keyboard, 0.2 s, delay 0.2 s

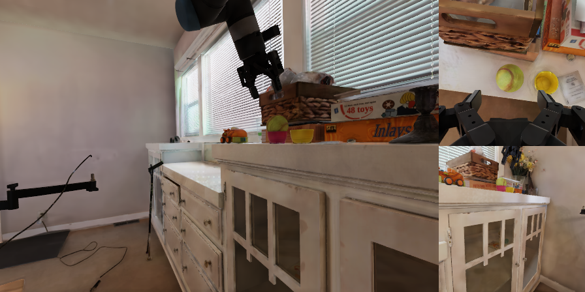R 137 -132 613, 35 91 22, 55 -1 -84, 78. Camera 14, 0 3 100, 100 3 0

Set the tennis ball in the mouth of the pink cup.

-
